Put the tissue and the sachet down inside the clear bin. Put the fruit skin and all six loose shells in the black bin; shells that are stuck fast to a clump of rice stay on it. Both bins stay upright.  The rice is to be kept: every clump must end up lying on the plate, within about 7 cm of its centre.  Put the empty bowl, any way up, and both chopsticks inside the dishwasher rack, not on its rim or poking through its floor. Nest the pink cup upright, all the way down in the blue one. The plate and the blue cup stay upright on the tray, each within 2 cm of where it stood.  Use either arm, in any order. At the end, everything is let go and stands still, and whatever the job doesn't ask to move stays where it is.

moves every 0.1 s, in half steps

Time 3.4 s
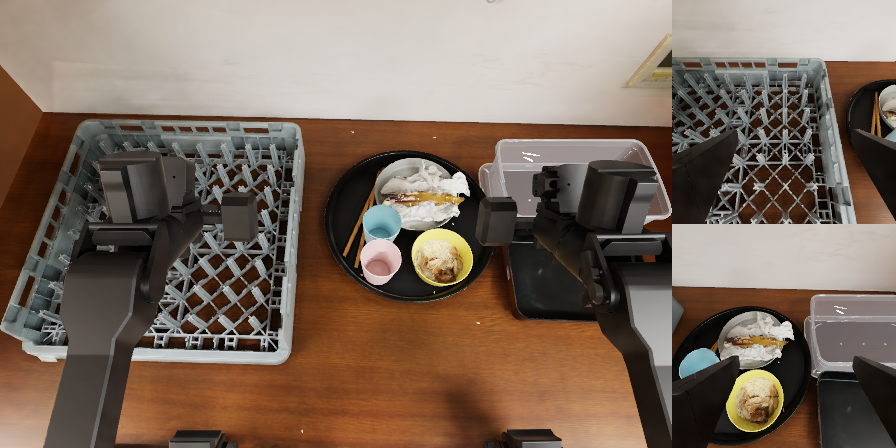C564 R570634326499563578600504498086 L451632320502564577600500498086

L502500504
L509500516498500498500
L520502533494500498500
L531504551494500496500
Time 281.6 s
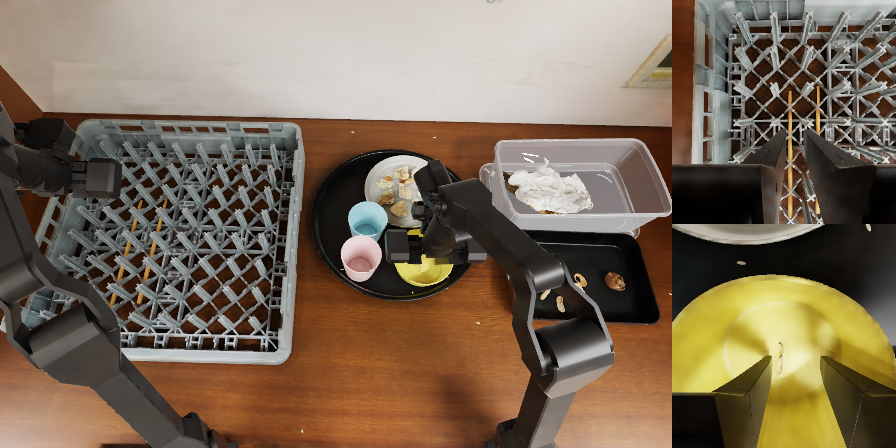C564 R545699326497600501600503497036 L390651340498591541600503498013

R500510500
R500512498
R500510498
R500506498
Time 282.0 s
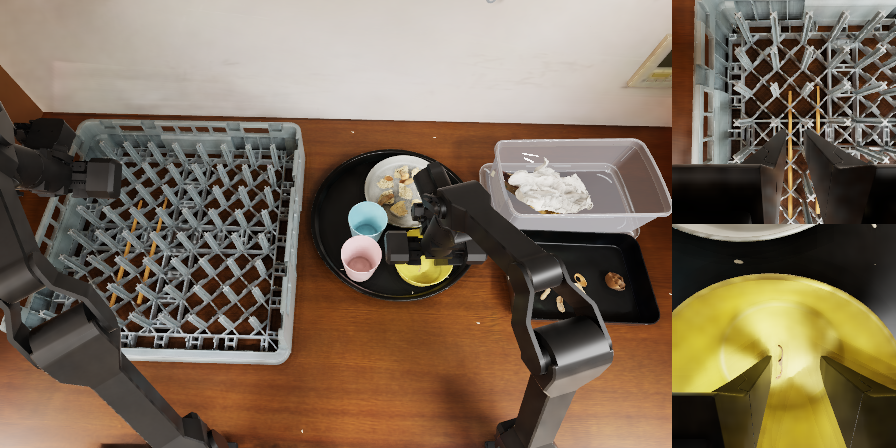C564 R545700326497600501600503497036 L390651340498591541600503498013

R500504498
R500504498
R500504498
R500504498
R502504498
R502504498
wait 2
R500504498
hold
R506502500
R512502499498498500500
R514504499
R516502501500496498500
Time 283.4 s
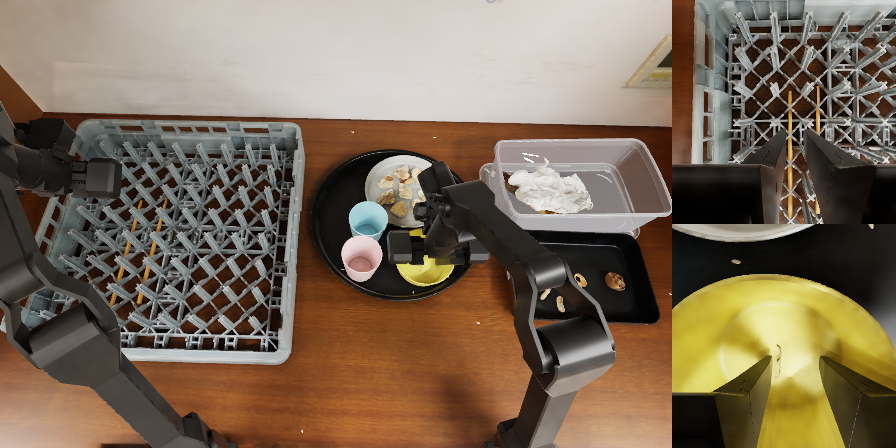C564 R546700326495600501600505499036 L390651340498591541600503498013

R516504497
R516504497
R514504497500498498500
R512504497
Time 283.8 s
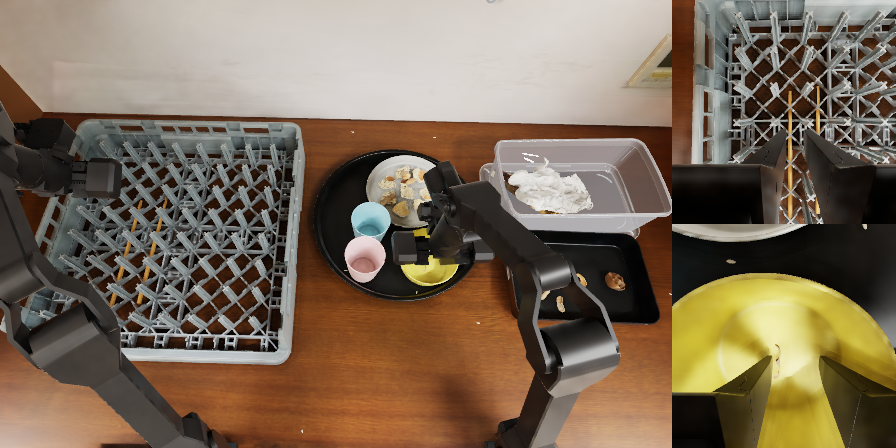C564 R548700326495600501600505501036 L390651340498591541600503498013

R512504497
R512504497498498498500
R512504497
R510502497498496500500
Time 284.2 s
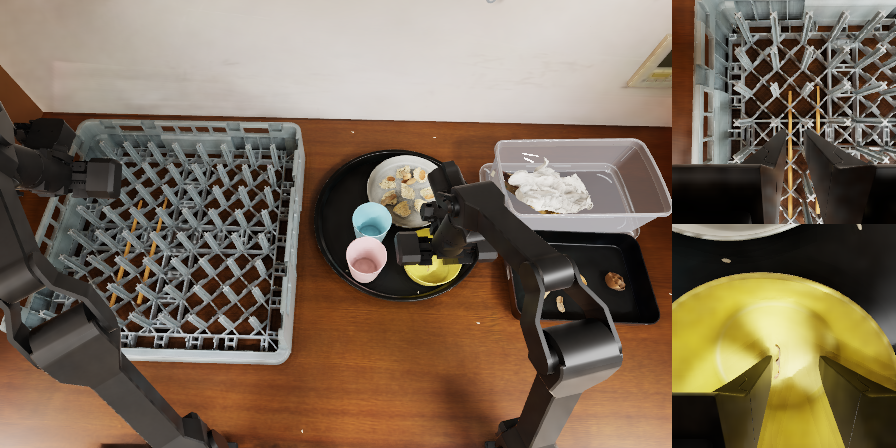C564 R550700326495600501600505502035 L390651340498591541600503498013

R512502497
R512502497
R512504497500498498500
R512504497
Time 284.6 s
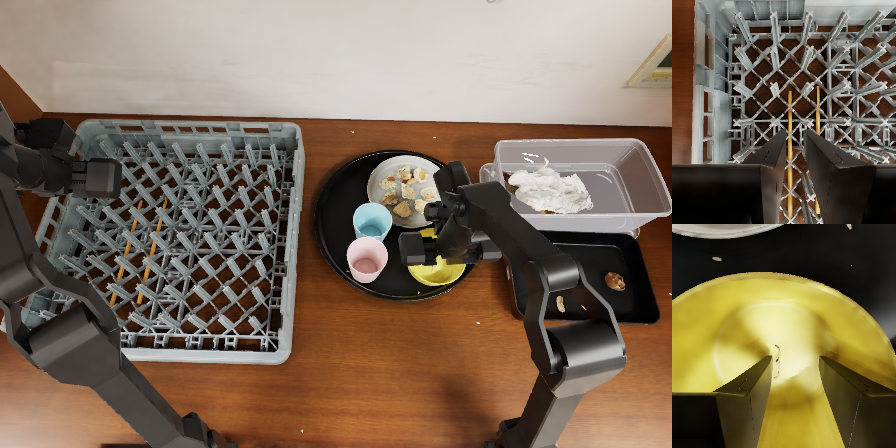C564 R552700326495600501600505504035 L390651340498591541600503498013

R512502497
R508502498
R504502498
R502504498
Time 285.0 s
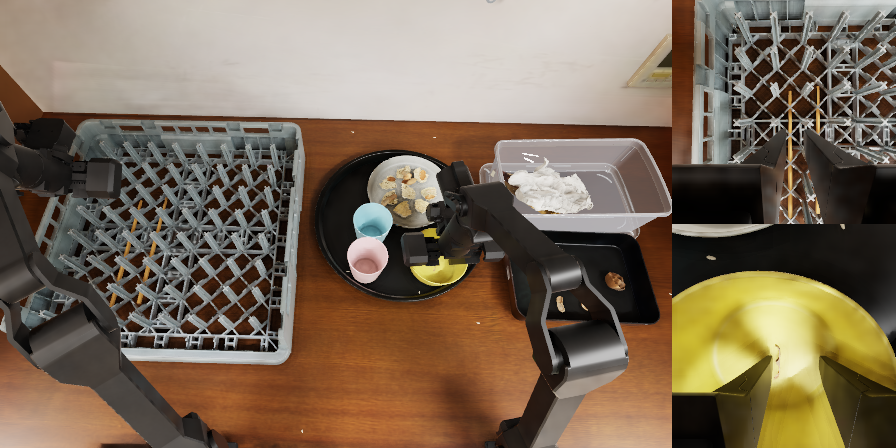C564 R553700326496600501600504504035 L390651340498591541600503498013

R502504498
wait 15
R502502498498500500464
R502502498498500500464
R500502500500500500479
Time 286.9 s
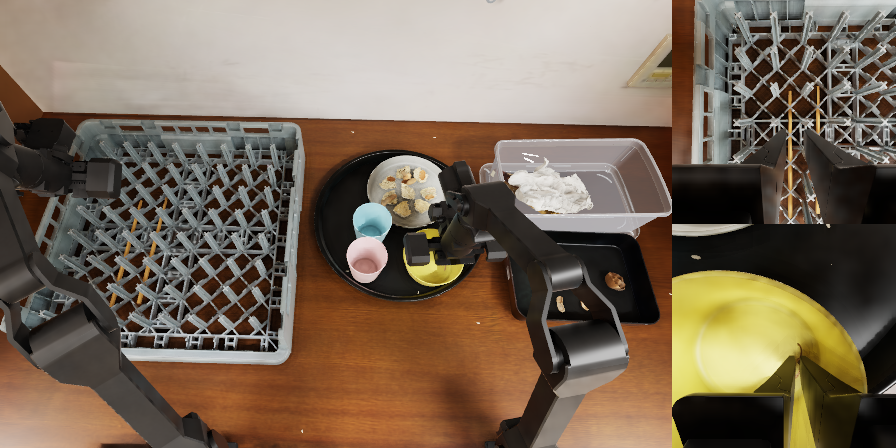C564 R554700326497600501600503503002 L390651340498591541600503498013

R496502498
R498502498
hold
R498460498
R498418498
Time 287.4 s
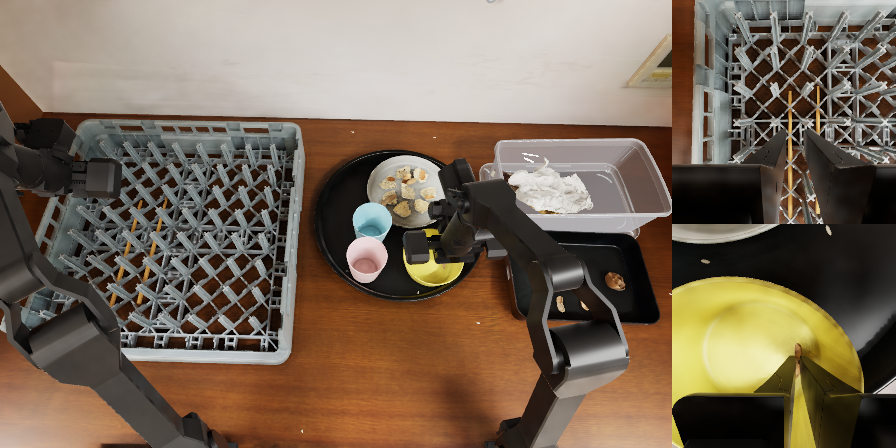C564 R554696326497600501600503503002 L390651340498591541600503498013

R498394498
R498390498
R498394498
R500394496
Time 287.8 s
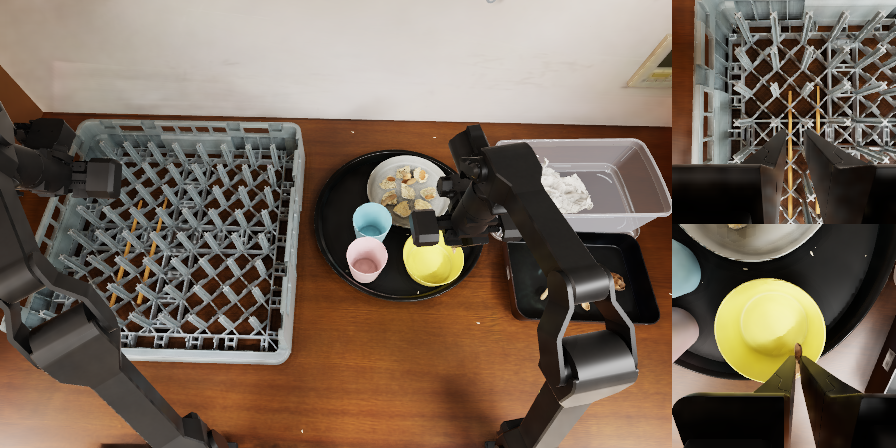C564 R554675326497600500600503504002 L390651340498591541600503498013

R498436498
R498476498
hold
hold
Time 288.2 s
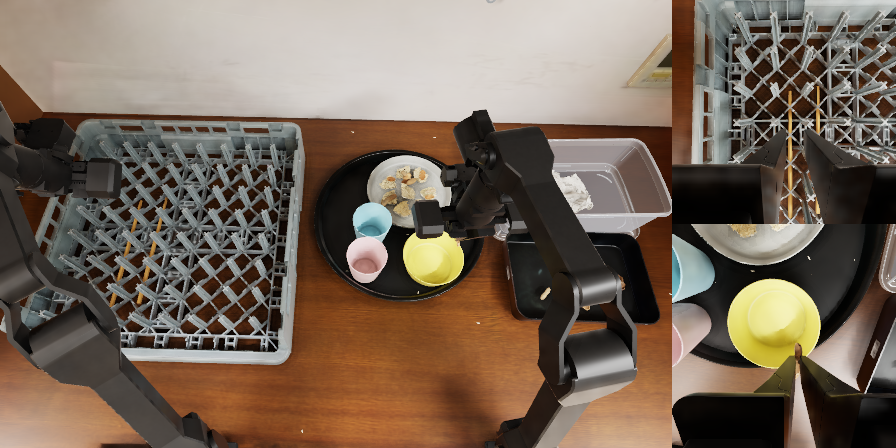C564 R554669326497600500600503504002 L390651340498591541600503498013

hold
R506504504
R532516508504498500498
R567530515508496498498
R595546513512494497498
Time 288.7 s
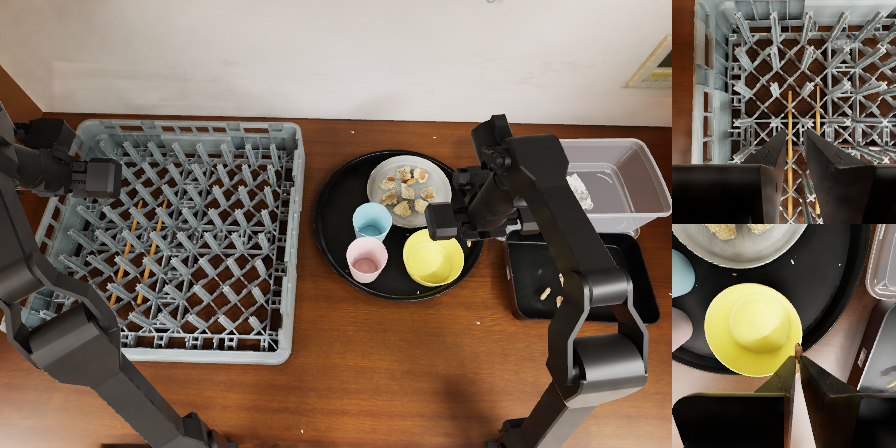C564 R562674327496600503600504506002 L390651340498591541600503498013

R617556508514494495498
R632560495516496491498
R635564481513494489498
R630562467513494487498
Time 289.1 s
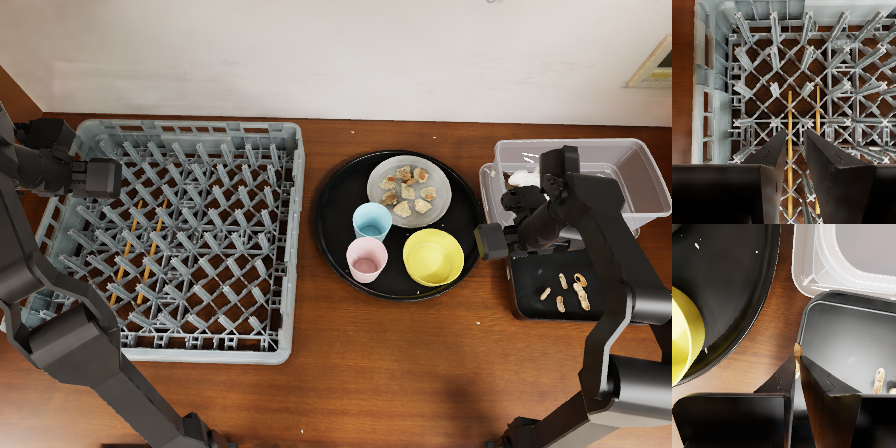C564 R588687325500599513600499510002 L390651340498591541600503498013

R618558458511496487498
R598548453509496488498
R570536460507496490498
R541522474504498494498
